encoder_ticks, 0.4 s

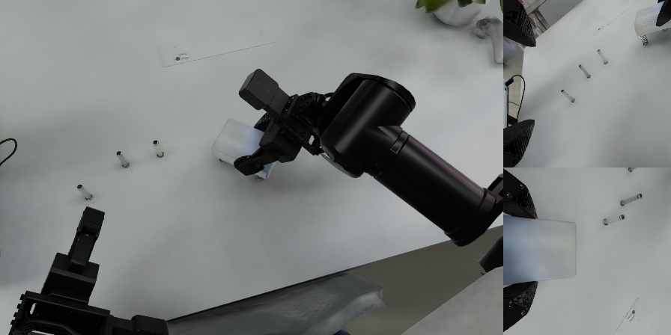R joints -41 -15 41 -81 -13 62 25, 571 -23 68, 38 43 -82, 75 -67 0, 74. L joints -58 83 -100 -145 -60 49 -47, 420 275 209, 73 0 -69, -54 61 -58, 92. Camera 163 79 888, 40 -11 -91, -27 -96 0
1586,1882,2520,1128,1895,2750,2335,74,1392,2998,905,394,1366,2602,1515,92

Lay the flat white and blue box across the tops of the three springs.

1586,1880,2519,1127,1895,2750,2336,92,1392,2998,905,394,1366,2602,1515,92
